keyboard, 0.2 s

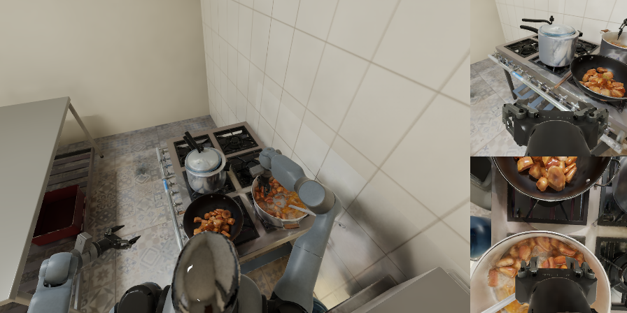R 174 990 692, 1 100 3, -41 -3 91, 57. L -465 938 432, 38 59 71, 88 0 -47, 103. Camera 1174, 1 71 70, 100 -2 0

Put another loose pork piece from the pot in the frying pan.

R> d35 f22 w16 k2 e1 j1 x1
